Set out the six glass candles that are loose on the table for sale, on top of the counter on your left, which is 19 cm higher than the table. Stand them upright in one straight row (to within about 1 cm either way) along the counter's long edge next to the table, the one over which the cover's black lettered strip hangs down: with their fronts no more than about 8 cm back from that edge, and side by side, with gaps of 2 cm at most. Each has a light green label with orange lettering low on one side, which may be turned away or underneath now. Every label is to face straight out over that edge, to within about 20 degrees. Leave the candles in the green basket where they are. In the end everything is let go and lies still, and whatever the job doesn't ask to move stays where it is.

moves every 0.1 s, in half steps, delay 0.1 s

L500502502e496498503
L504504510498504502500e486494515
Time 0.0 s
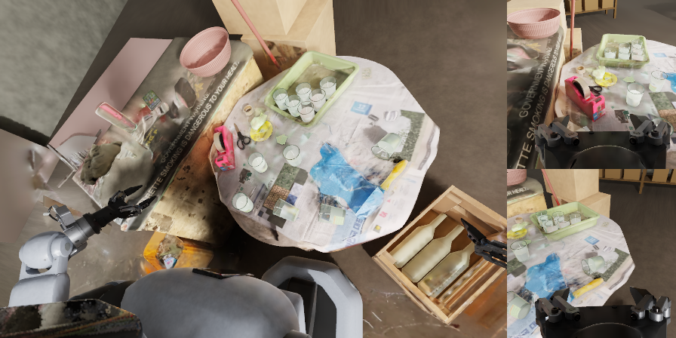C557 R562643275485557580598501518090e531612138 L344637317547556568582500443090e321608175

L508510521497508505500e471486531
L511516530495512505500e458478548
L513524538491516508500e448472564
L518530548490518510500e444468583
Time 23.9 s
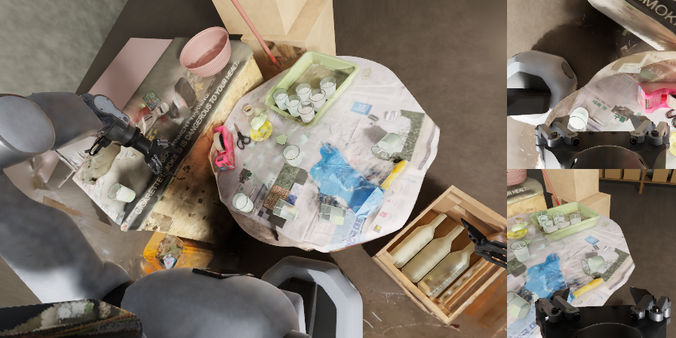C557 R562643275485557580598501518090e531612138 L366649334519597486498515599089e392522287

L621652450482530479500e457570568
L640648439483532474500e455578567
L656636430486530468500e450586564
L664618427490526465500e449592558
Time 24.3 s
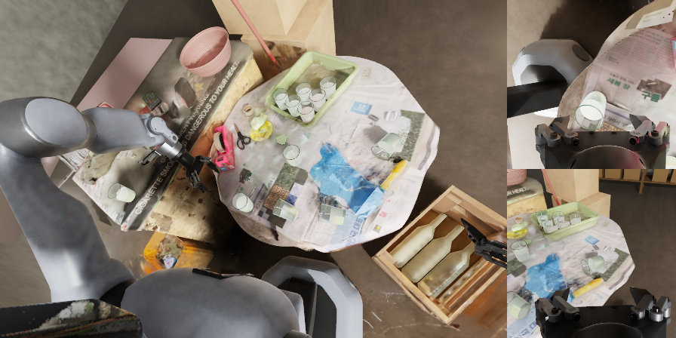C557 R562643275485557580598501518090e531612138 L391678325529591470522524595089e384535300

L664594431494522465500e450592549
L659568435497516462500e452588539
L641546449500512464500e457580530
L619528459499508470500e463570521
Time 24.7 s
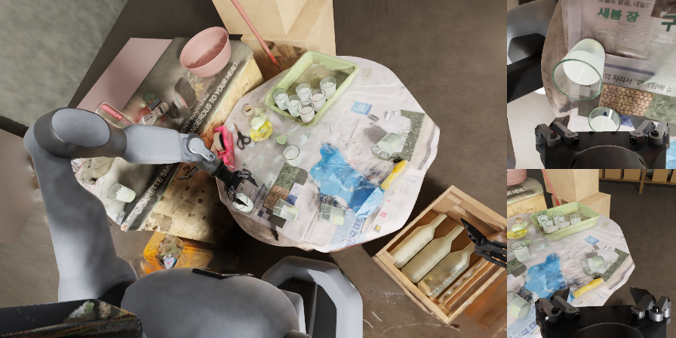C557 R562643275485557580598501518090e531612138 L422697313545581463542517589089e374552309

L589514474500504478500e472552513
L553506489502500487500e481530507
L520502497e490512502
L504502497
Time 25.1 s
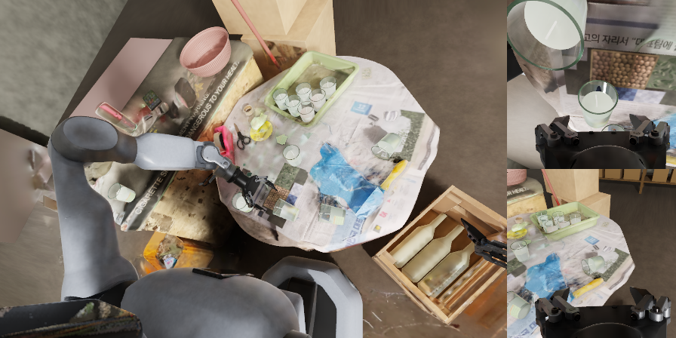C557 R562643275485557580598501518090e531612138 L438699309555575462546511588089e369561311

L498504498
L498504498
L498504498
hold
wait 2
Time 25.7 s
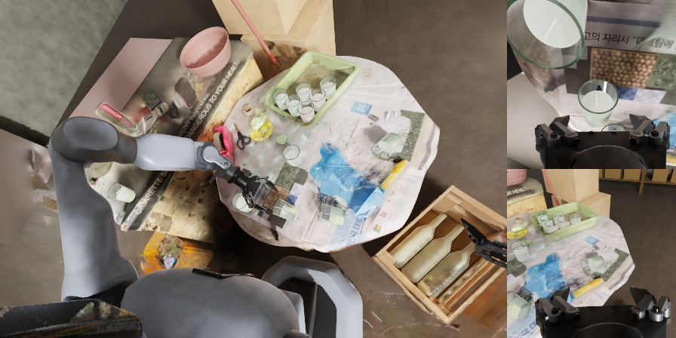C557 R562643275485557580598501518090e531612138 L438699308555574462546511588089e369562312

hold
L516524487500502500500
L530546476
L524538475e500542510
L519532482500504500500e489540508
L524530488
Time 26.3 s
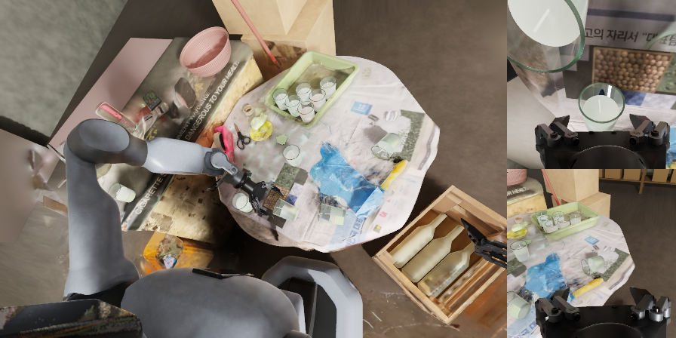C557 R562643275485557580598501518090e531612138 L442707305554575461547511587089e371568314

L526532483
L516524487500502500500
L514520489500502500491e497526505
L513516494500502500491e492526501
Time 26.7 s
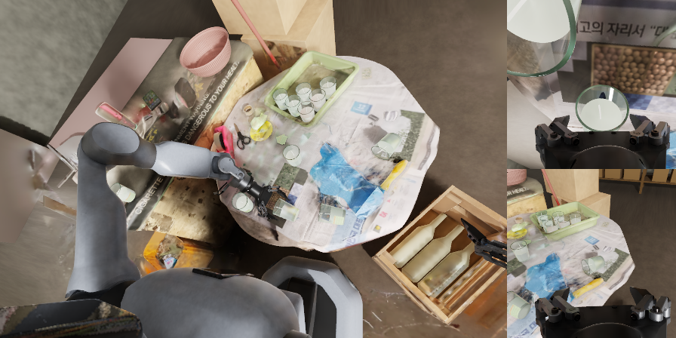C557 R562643275485557580598501518090e531612138 L446712302554575461548511587088e372573315

L511510494500500498493
L506504499500500500465
L502502502500500500466
L502500502500500500476
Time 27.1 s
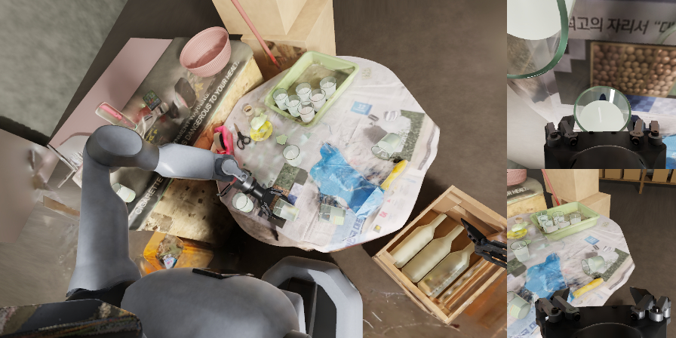C557 R562643275485557580598501518090e531612138 L447714301554574460549511587069e371576315

L500500502500500500483
L500500500500500500483
L500500500500500500483
L500486500
L500470500
L502472502
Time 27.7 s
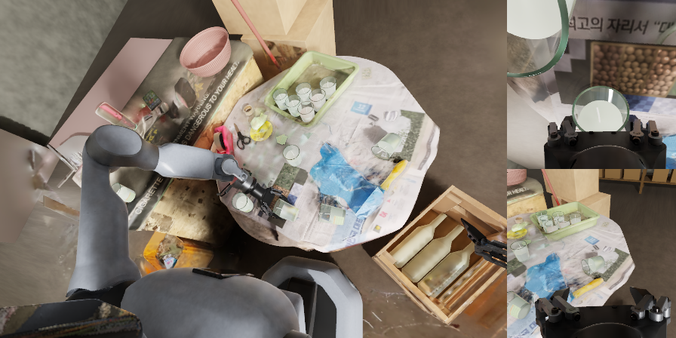C557 R562643275485557580598501518090e531612138 L447713301554575460549511587066e371576315

L502486502
L500496498
L500496498
L500496500
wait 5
L506496501500498498490e500500500
L523488504499492496490e500496500
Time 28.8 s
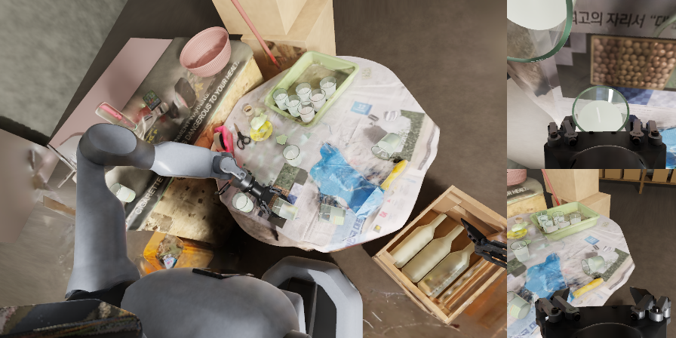C557 R562643275485557580598501518090e531612138 L448710301554574460549511587066e370573315

L542476509499486492490e500492498
L562460516498478488490e498488498
L577448521497472484490e497484496
L584438528497466482490e497482496
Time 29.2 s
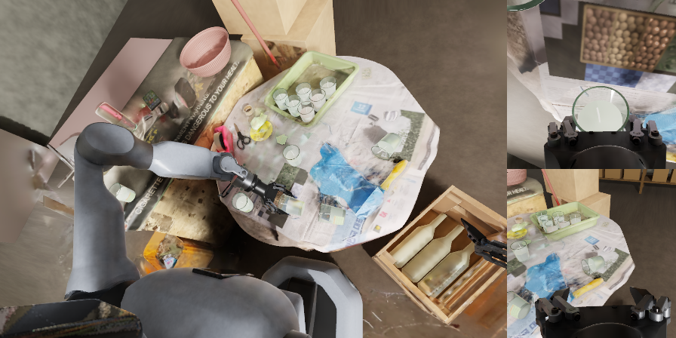C557 R562643275485557580598501518090e531612138 L457704304564570467537509592066e370572314

L589430533495462483490e497480496
L586424538493458483490e497476494
L579422543491452485490e497474494
L567424545490450488490e497472492
